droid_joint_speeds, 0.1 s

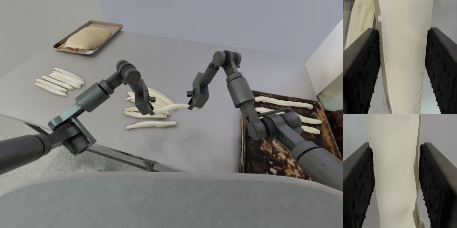R joints 158 -98 -101 -38 23 101 -70, 601 -94 154, 1 28 -96, 100 -4 0, 25. L joints -132 -93 140 -76 -36 93 27, 574 126 137, 5 -24 -97, -98 -18 0, 26. Torso joints 428. Base. Camera 63 -2 808, 59 2 -81, 1 -100 -1

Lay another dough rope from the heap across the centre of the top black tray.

[0.00, 0.00, 0.00, 0.00, 0.00, 0.00, 0.00, 0.76, 0.00, 0.00, 0.00, 0.00, 0.00, 0.00, 0.00, 0.75, 0.000, -0.006, -0.047, -0.10]
